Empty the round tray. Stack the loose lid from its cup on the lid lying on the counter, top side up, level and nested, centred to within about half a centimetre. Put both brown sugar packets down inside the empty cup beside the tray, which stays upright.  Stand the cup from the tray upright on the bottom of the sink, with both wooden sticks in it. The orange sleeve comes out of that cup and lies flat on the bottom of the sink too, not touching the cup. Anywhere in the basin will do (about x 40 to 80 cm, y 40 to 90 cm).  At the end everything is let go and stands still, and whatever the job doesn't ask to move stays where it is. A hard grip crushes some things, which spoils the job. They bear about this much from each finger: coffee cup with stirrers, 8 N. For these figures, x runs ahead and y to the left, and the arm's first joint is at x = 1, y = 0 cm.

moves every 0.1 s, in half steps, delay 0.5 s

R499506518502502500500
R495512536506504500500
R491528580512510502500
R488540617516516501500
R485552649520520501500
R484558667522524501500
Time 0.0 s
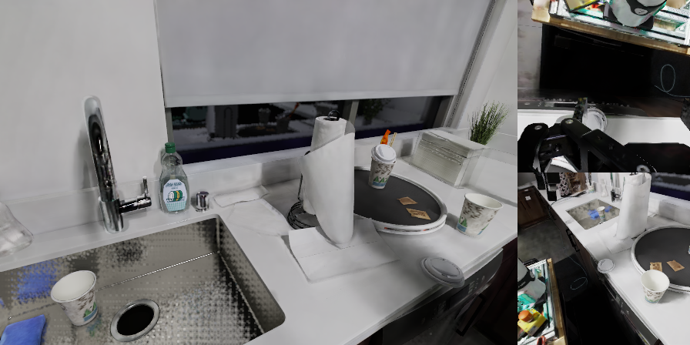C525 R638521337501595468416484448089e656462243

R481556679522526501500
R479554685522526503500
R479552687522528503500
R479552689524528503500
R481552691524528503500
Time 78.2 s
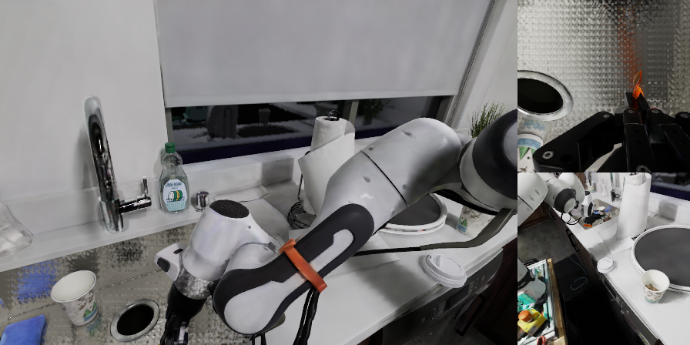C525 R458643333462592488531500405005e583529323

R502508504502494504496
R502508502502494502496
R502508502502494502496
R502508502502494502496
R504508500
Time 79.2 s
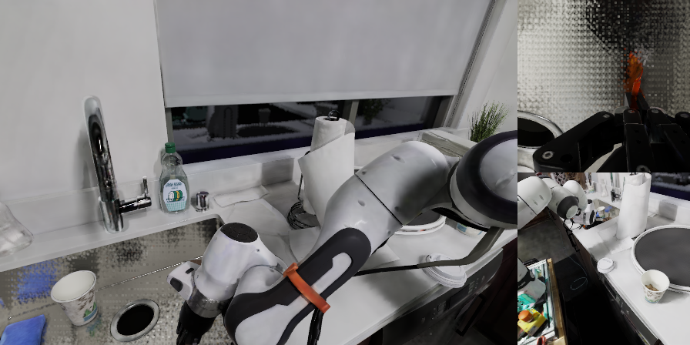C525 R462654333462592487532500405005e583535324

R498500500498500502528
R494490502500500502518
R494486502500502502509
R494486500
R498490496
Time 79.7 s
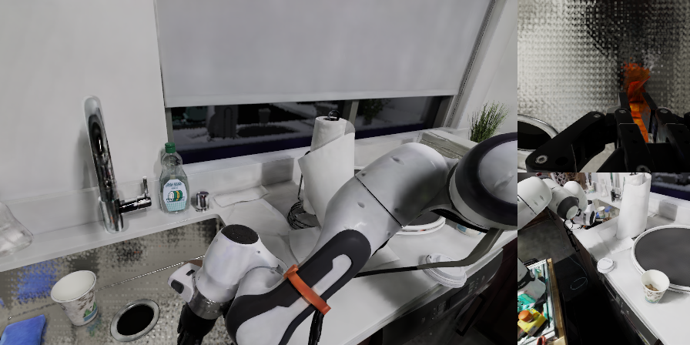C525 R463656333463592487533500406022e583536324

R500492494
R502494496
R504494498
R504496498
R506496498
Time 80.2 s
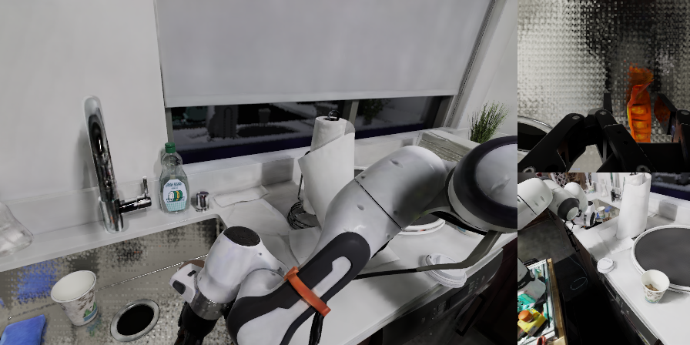C525 R462657334461591487533501406046e583537324

R506478498
R506460498
R508418498
R512384498
R528354497498504494500
R546338498498508492500
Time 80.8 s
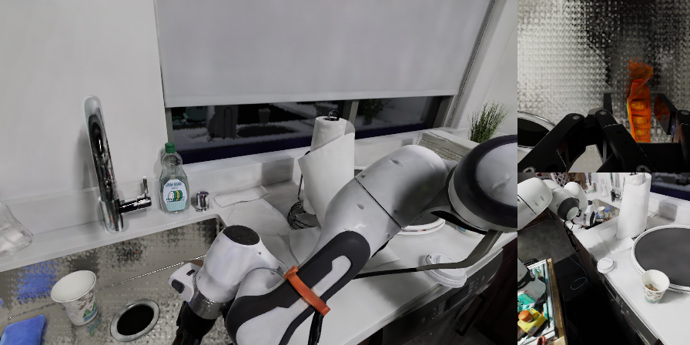C525 R461656333461591487533501406046e583536324

R574336499497514486500
R596340500497520484500
R622350504499526480500
R642356505499532480500
R658364506499538478540
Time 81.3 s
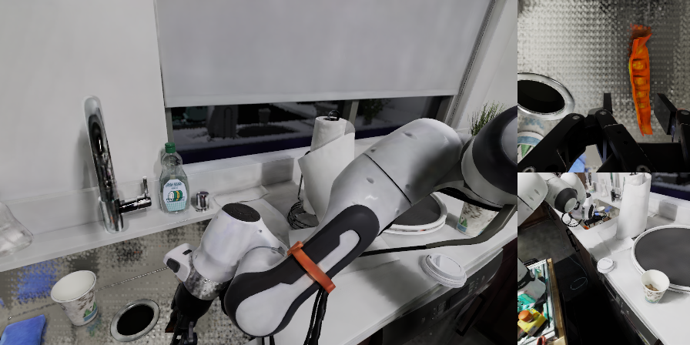C525 R459639334458590488532502405046e586525325

R666368506501540478540
R666374506501540478540
R660376506503540478530
R642392503503536480521
R624404501503532482511
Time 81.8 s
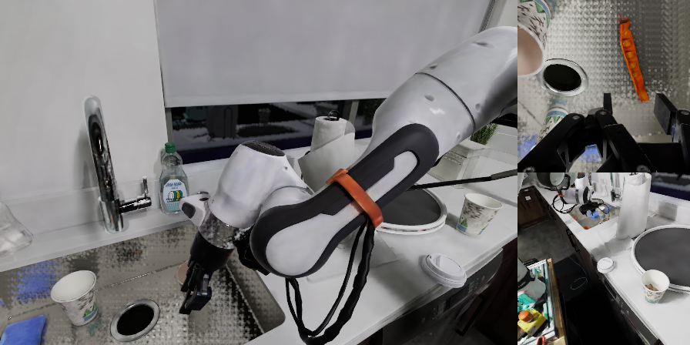C525 R471610337461592492518499402047e597498322

R596428498503524486500
R572446497502518490500
R546466496502512494500
R526480495500506496500
R512488496
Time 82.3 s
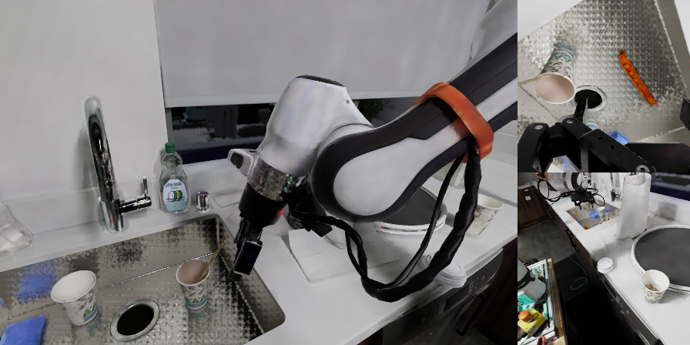C525 R495588340469595500494498400088e613474308

R504492496
R500492496
R498490496
R498490496
R496490498
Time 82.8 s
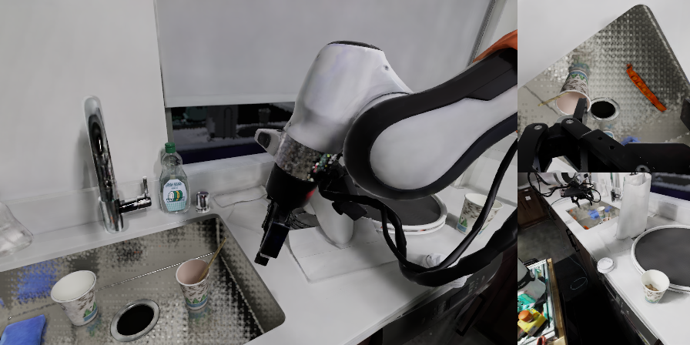C525 R506580340473596505485500401089e620465297

R496492500
R496494502
R496496504
R498500502
R498500502
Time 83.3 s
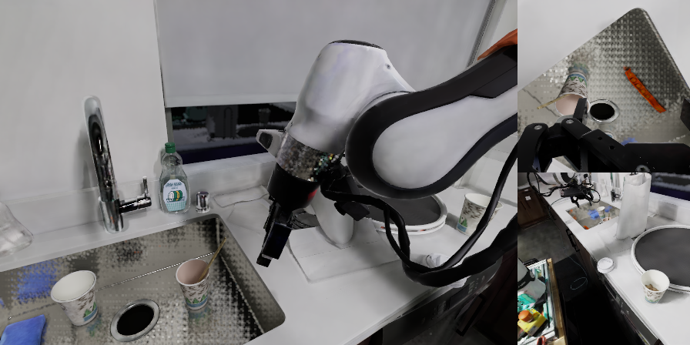C525 R506580339474596504485500401089e620465296

hold
hold
hold
hold
hold
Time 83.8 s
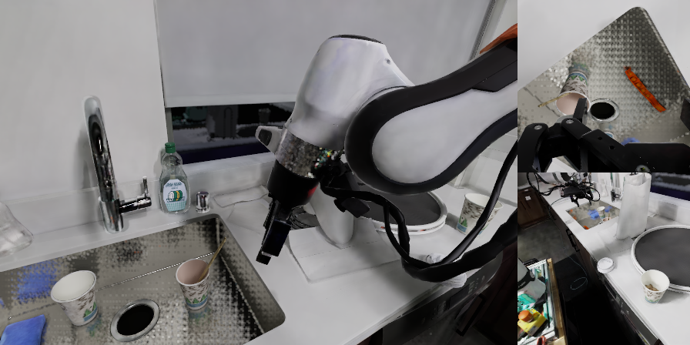C525 R506579339474596504484500401089e620465296

hold
hold
hold
hold
hold
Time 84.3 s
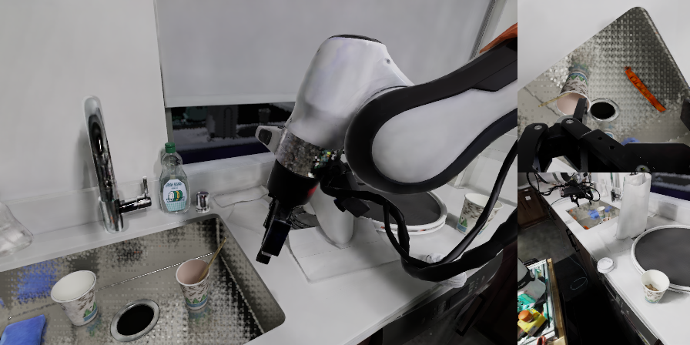C525 R506579339474596504484500401089e620465296

hold
hold
hold
hold
hold
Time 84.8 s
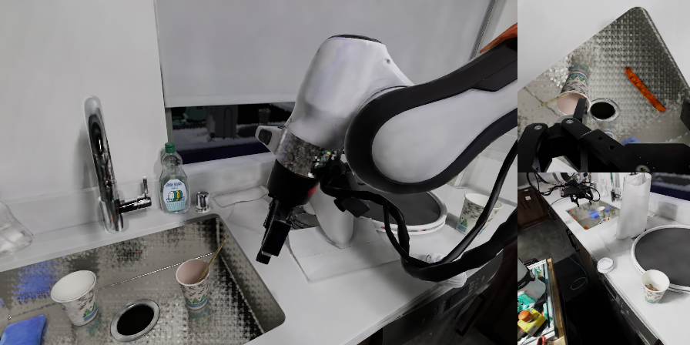C525 R506579339474596504484500401089e620465296

done
